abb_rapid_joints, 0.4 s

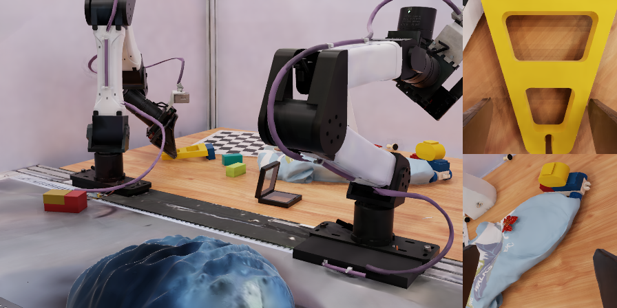R joints -5 25 28 -14 -5 35, 256 -297 234, 98 0 -20, -12 -82 -56, 87. L joints 34 99 48 -27 49 75, 303 381 27, 52 -55 -65, -73 -69 0, 74. Camera -823 -605 365, 80 56 -23, 58 -82 0
T_ROB_R: MoveAbsJ [-4.9,25.2,28.3,-13.9,-5.3,34.7], vmax, fine, tool0;
T_ROB_R: g_MoveTo 86.6;
T_ROB_L: MoveAbsJ [33.8,98.7,47.5,-26.7,48.8,74.6], vmax, fine, tool0;
T_ROB_L: g_MoveTo 74.0;

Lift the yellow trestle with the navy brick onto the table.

T_ROB_L: MoveAbsJ [33.7,98.7,45.9,-25.8,48.3,74.6], vmax, fine, tool0;
T_ROB_L: g_MoveTo 73.6;
